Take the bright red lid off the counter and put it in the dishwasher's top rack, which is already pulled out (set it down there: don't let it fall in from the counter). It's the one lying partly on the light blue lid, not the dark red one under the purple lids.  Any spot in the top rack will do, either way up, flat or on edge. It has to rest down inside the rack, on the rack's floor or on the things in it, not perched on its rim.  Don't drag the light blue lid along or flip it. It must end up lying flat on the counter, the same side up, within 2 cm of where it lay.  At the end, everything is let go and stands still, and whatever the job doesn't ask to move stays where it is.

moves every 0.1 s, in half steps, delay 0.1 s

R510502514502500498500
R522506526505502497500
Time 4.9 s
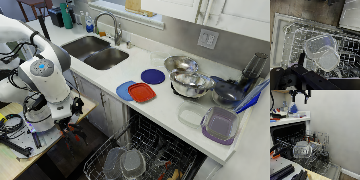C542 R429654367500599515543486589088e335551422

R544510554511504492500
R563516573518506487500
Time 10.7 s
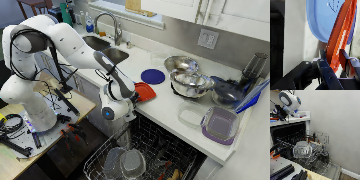C542 R505685438541550576523413544023e403563409

R498500500500500502482
R496500499500500502483
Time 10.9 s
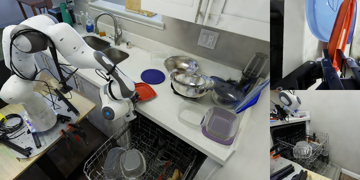C542 R506685438541550576524413544017e403563409

R496502499498500500483
R496502499498498500483
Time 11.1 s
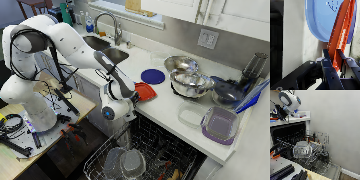C542 R506685438541550576524413543017e403563409

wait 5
R496502499
R496502499
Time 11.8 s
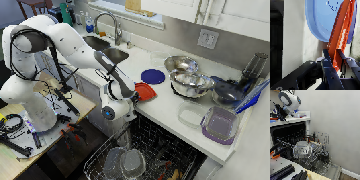C542 R506685438541550576524413544017e403563409

R496502499
R496502499
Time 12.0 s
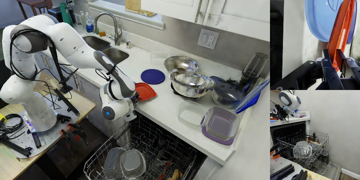C542 R506685438541550576524413544017e403563409

R496502499
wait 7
R498488500
R498474500
R498450500
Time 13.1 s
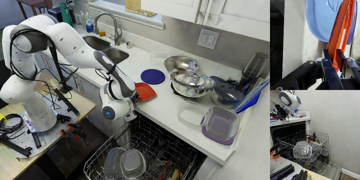C542 R505685438541550576523414545017e403563409

R498430500
R496398487
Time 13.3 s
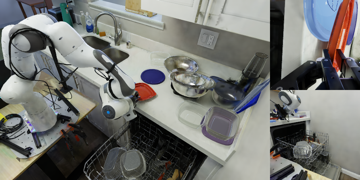C542 R505683437540552576523414546017e401562409

R494374473506504501490
R485382427506504501485
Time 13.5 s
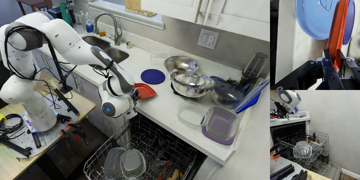C542 R505678436539552576523415547015e398560409

R478398385506502501485
R468428353508500501485
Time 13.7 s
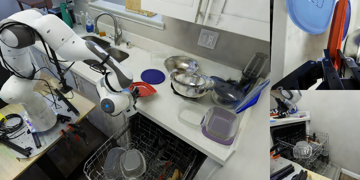C542 R505671431539554574523416549015e394557408

R464450341512498502490
R467466337512498502490
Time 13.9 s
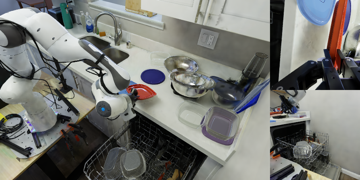C542 R502667419539555573523417551015e390556405

R475472340512496502490
R482476343510492502490
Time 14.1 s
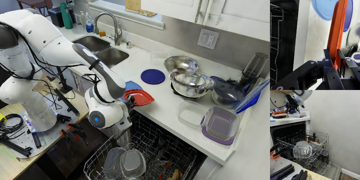C542 R498666406539555574524417550015e389556401

R488480342508490499490
R491490341508488499490
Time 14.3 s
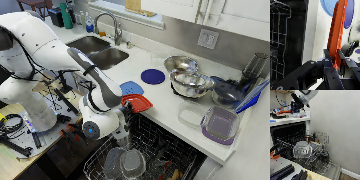C542 R495665394538556574524417550015e390556398

R493498337508488499490
R495524341506488499490
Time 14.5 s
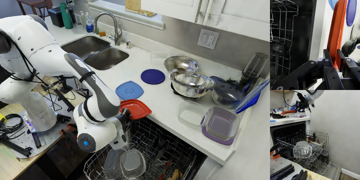C542 R493665381536556574524417551015e392558394

R496546345506488501490
R500586372506486501490
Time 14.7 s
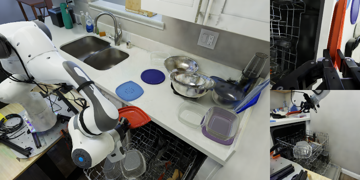C542 R491667369535557574523418552015e396562389

R504616397508486501490
R510642435508486499490
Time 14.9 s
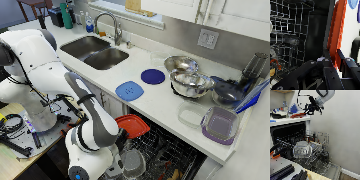C542 R489674359534558574523419553015e401567384

R516656464508486499490
R522658487509488497490
